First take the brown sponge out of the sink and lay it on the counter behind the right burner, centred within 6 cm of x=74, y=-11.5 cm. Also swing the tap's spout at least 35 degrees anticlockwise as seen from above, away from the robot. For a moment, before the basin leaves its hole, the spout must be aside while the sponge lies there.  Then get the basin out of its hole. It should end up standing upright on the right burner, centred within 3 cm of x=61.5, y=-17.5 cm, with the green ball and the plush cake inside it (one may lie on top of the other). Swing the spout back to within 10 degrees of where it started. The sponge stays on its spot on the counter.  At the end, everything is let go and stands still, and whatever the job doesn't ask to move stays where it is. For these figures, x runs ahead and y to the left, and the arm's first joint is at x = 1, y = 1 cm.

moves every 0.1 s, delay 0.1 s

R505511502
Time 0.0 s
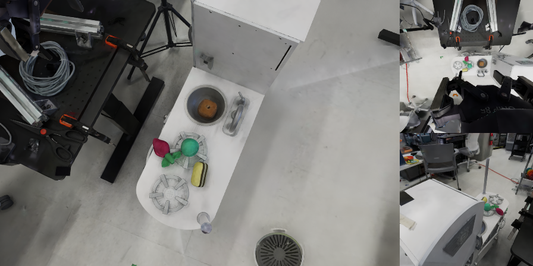C577 R446599312498600498542503591088e341513367

R509522504
R515535506
R520543507
R522546509500502499500
R518536507
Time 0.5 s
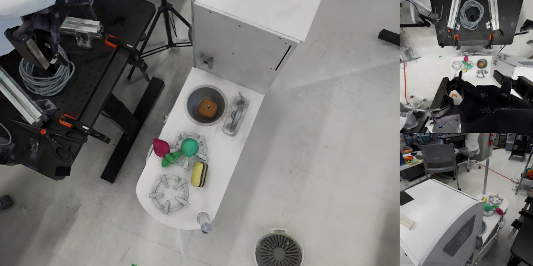C577 R450610313498600497541503591088e345513365

R518535508
R519536508
R521540509500502498500
R518534509
R518536509
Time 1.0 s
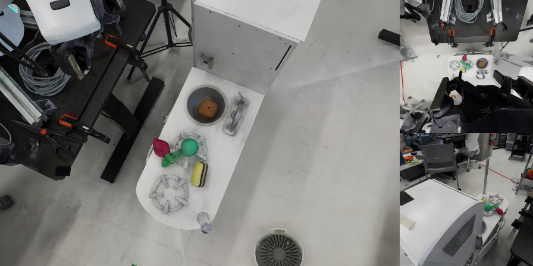C577 R455622315499600497541503591088e353512361

R520537509500502498500
R522541509500503498500
R518534508500503498500
R518536508
R519538508
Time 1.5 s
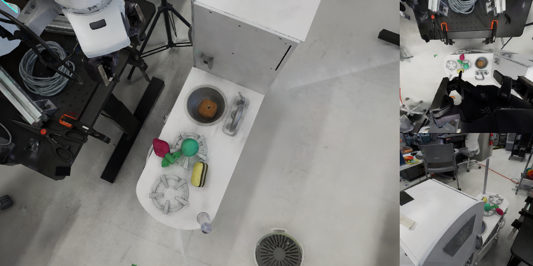C577 R461637318500600497542503591088e365512357

R521542508
R518535507
R519537506499502499500
R521537505
R524540505499501498500
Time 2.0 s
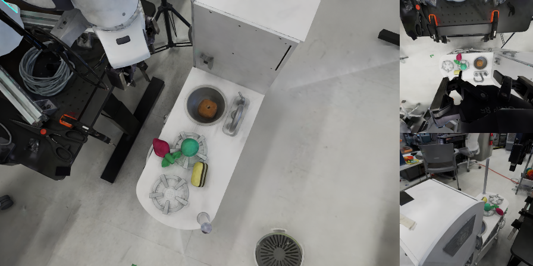C577 R466650321501600498543501590088e375514352

R522533504
R523536503
R525537503499502499500
R527541504
R524535504
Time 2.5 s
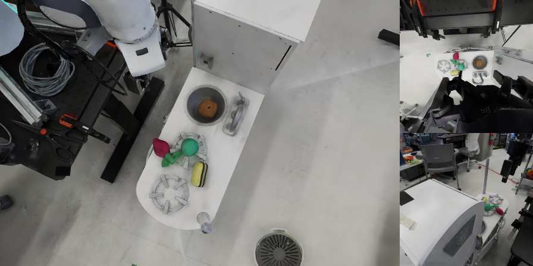C577 R472665323503600498544501590088e389519347

R524537504
R525539503499501498500
R527543502
R522536501
R523538501
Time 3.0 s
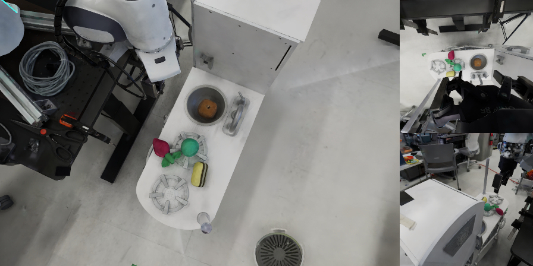C577 R478679327504600498544500590088e401527344

R525540501498502499500
R527543501498502498500
R523537501
R523539501
R524540500
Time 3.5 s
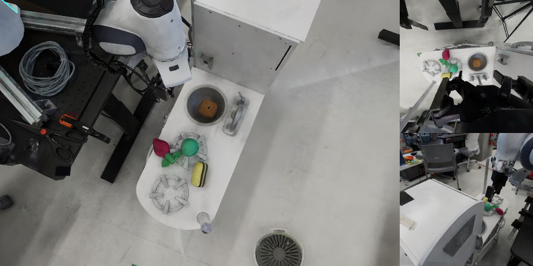C577 R484692329505600498545500589088e413537342

R527543501
R524537500
R524539501498501498500
R525541501498501498500
R526545501498501498500
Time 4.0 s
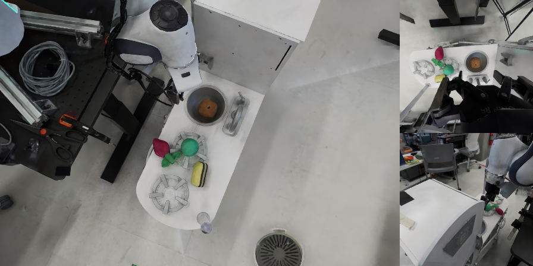C577 R490706331505600498545499589088e422548342

R523538500
R524539501498501498500
R524538500498502498500
R523536500498502498500
R522533500
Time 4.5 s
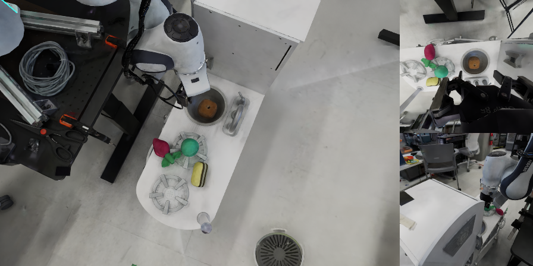C577 R495719333506600498545499589088e429560343

R519528499
R517523499
R515518498
R514515498
R512513498
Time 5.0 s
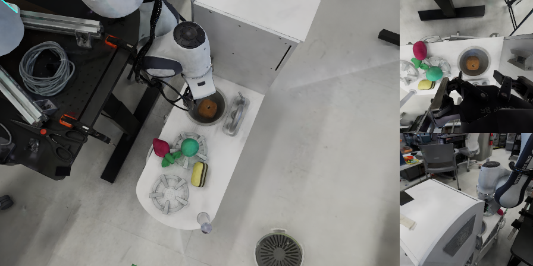C577 R499727334506600497545499589088e433569344

R511512498
R510511498
R510511498
R509509498
R507506497
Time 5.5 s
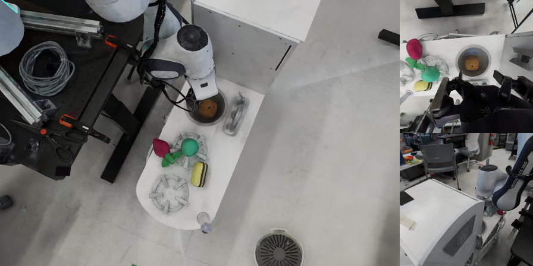C577 R501730335507600497545499589088e434572344

R506504497
R505502497
R505502497
R505502497
R504502498
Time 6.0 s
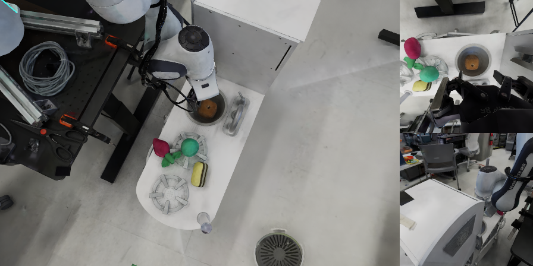C577 R502731334507600497546500589088e435574345

R502502499
hold
hold
hold
hold
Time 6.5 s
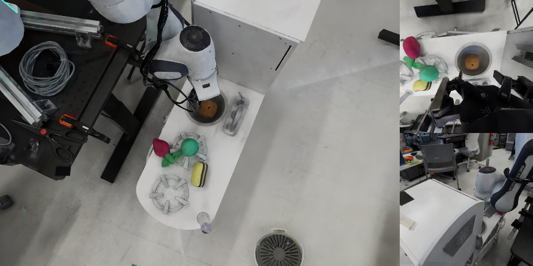C577 R503732334507600496547500589088e435576345

hold
R500509499
R501519498
R503534497
R505545496500499500500
R507549496
R508552496
R509552496
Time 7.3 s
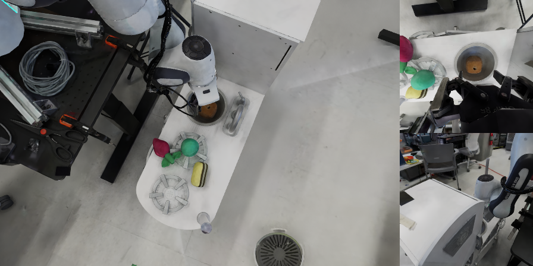C577 R502745333506600495546501589088e437586345

R509541496
R509535496
R510530496
R509524497
R507520497
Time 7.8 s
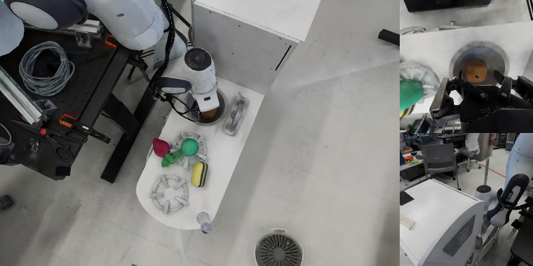C577 R504758333507600495546501589088e437600345

R505513497
R503508497
R502504497501498501460
R501502497501498501460
R500501497501498501460
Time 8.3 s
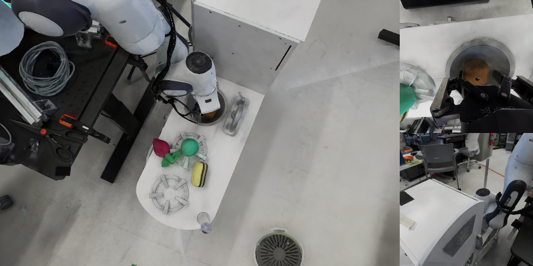C577 R505761333508600495546501589076e436604345

R500501498501498501460
R499501499501499500460
R499501500502499500460
R499501501502500500460
R499501502501500500460
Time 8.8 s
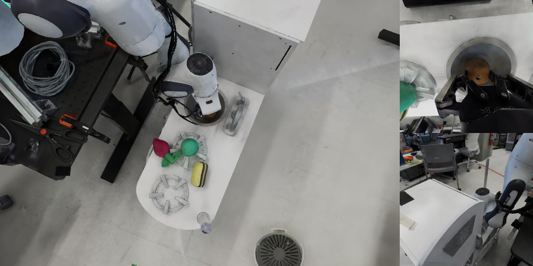C577 R505761332507600495545501589059e436605345

R500501502
R500501502
R500501502
R500500502
R500496502
R500491501
R500483501
R500476501
R499464501
R496454501
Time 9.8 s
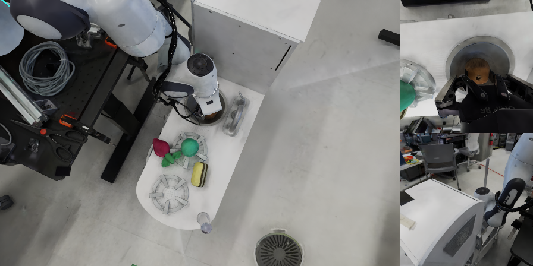C577 R507759332508600496545500589059e436602344

R493441501
R491431501
R488434502
R485440503
R483457503
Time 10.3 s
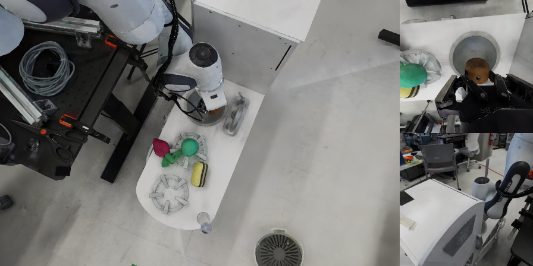C577 R509742331509599496545499589059e437589344

R483471503
R484482503
R486488502
R488489502
R490489501
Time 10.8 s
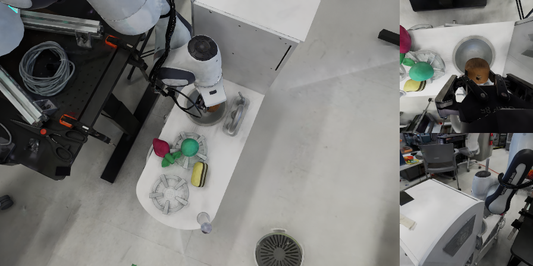C577 R507738332508600496545500589059e436582344

R492489501
R494491500
R495495499
R497499498
R499502498
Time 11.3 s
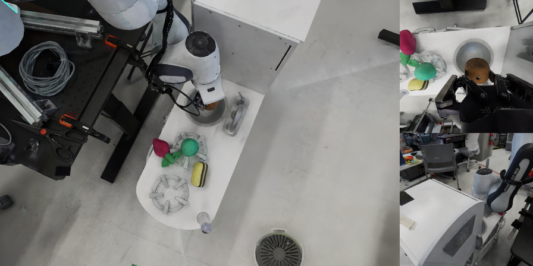C577 R505734333507600496545500589059e435578344

R501503498
R502503499
R503503499
R503503500
R503503500
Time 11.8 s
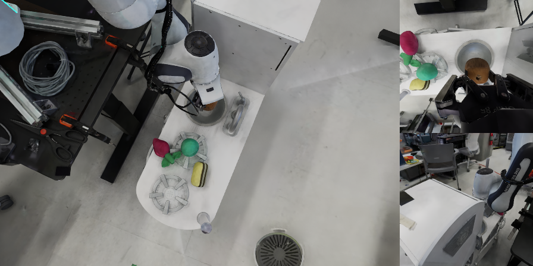C577 R505734332507600496545501589059e435578345

R502503500
R502503500
R502503500
R502503500
R502502499
R502501499
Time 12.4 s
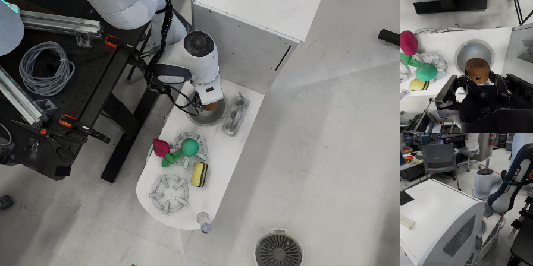C577 R504735332507600496545501589059e436578345

R503501499
R503501499
R502501500
hold
hold
hold
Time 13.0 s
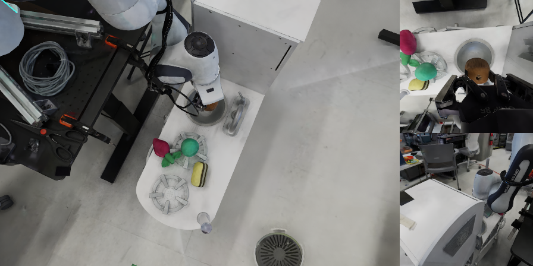C577 R505735332508600496545500589059e436579345

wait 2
R499490496500502500490
R499482493500503500490
R499475480500505499490
R497470468501507499490
R494473471501506499490
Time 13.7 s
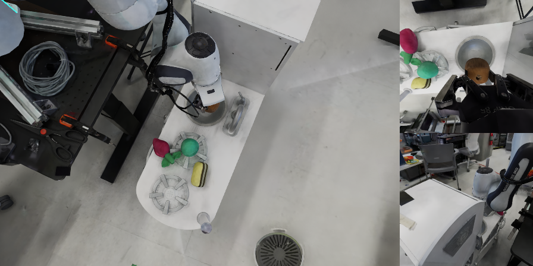C577 R508732328509599495549500587059e435578343

R490477466501508500490
R487481464502508500490
R487484460502510499490
R487486470502507500490
R489488469502508499490
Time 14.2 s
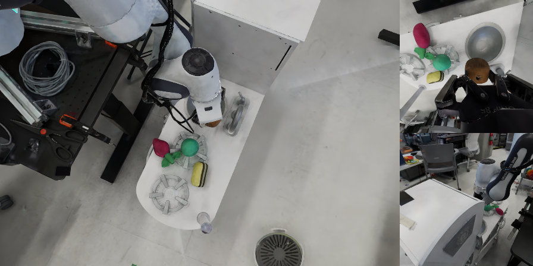C577 R507728312511599493559499581059e433575337

R491489467502509499490
R493490462502510498490
R495491470501508498490
R496492467501509497490
R498494464501510497490
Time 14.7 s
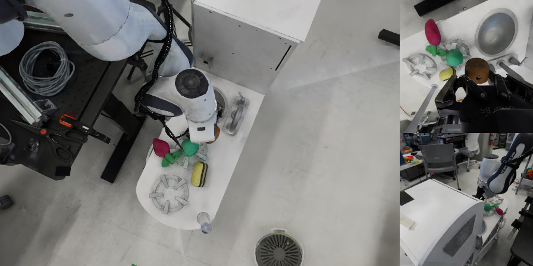C577 R505726299513599492568497573059e430575330

R499495458501512496490
R499496466501509497490
R499499464501509497490
R500501462501510497490
R500502457501512496490
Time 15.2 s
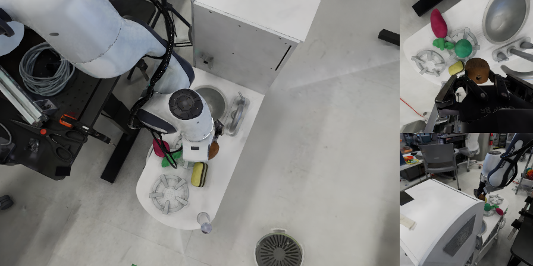C577 R504724285515598490577495564059e428576325

R501503467501510497490
R500504464501510497490
R501505462501511497490
R501505456501512497490
R500504465502509498490
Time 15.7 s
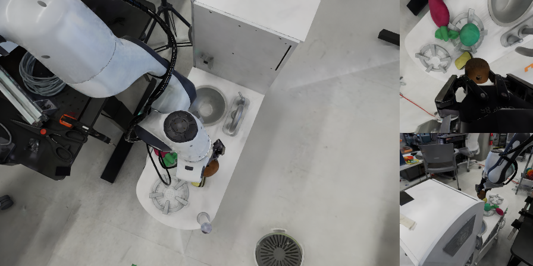C577 R504724271518598488585491552059e426580320

R499507463502509498490
R500510461502509498490
R501512458502510498490
R501519457502510498490
R501525457502510498490
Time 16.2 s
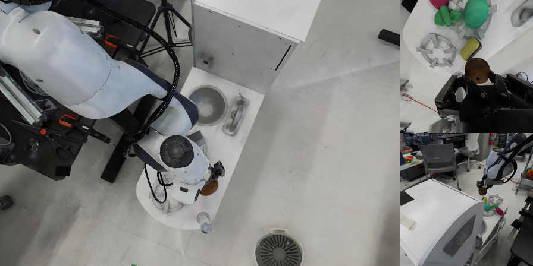C577 R503727256519597486590488542059e424587315

R501524466501508498490
R502529475501506498490
R503530483501505498490
R503529488501505499490
R503522491501504499490
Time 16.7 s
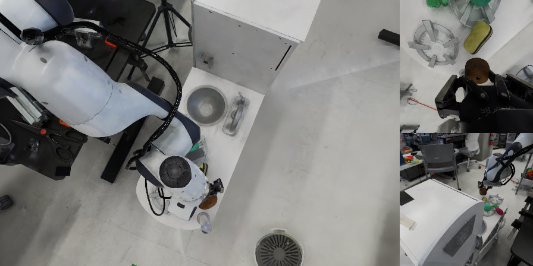C577 R503736248520597484593486534059e422599312

R502519492
R501515492
R500514493
R499513493
R498511494
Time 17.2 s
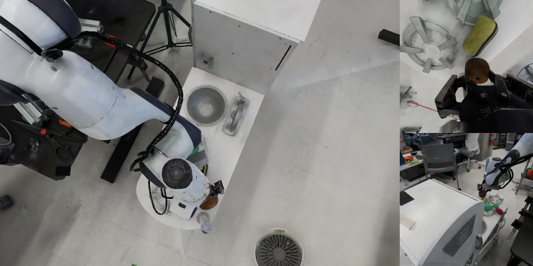C577 R504742247521596484593485533059e422606312

R498511494
R498510494
R497510494
R497508494501500501522
R497505494501500501522
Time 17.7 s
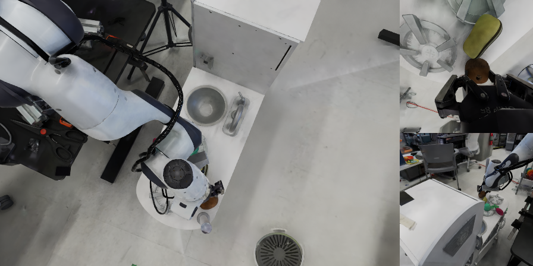C577 R505745247521596484593485533058e421611313

R496504494501501501522
R496503494501501501515
R495502494501501501506
R495501495
R496501495
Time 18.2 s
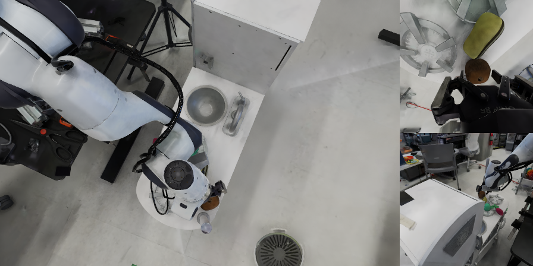C577 R504746247521597484593485533081e421612313

R497501497
hold
hold
hold
hold
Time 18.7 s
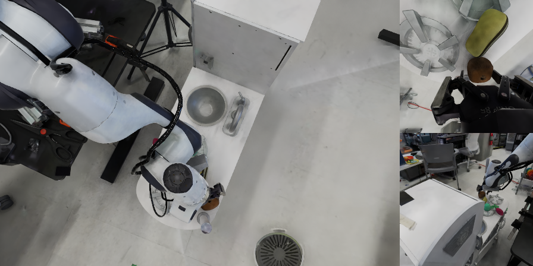C577 R504746246520597485594486532080e420611312

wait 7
R499489503
R496478504
R492458508501501500475
R487440513502502500475
R484429521504504500478
R482424529506506501488
R483429538507507502500
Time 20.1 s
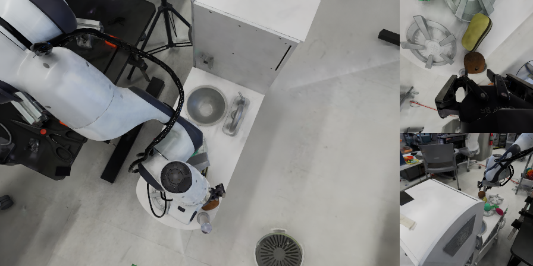C577 R505731246522597485594483529055e422597312

R483436544507508502500
R486447549507508502500
R488455551507509502500
R492464552507509502500
R496469552506509502500
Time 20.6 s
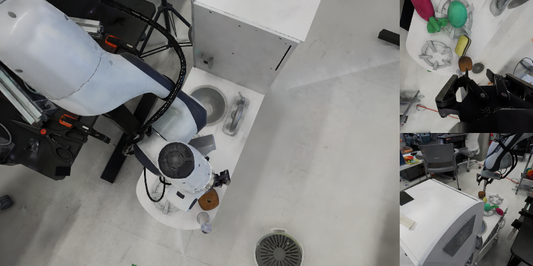C577 R507713260521597490596481520056e424576317

R495477542505507502500
R498482540505508502500
R501486540505508502500
R503487538505508502500
R507489541504508502500
